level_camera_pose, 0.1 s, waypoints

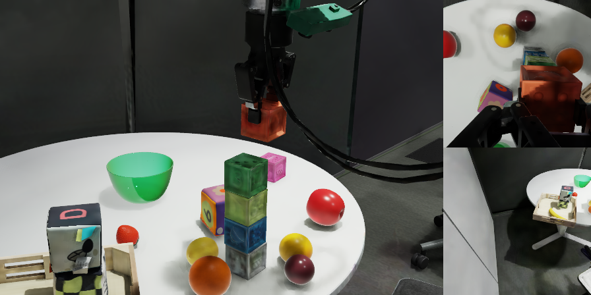R 69 270 865, -2 100 2, -61 0 -79, 49. Camera 568, 0 36 93, 100 0 0
R517568466498600502439500421049

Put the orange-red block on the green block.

R511571467500600500439500420009
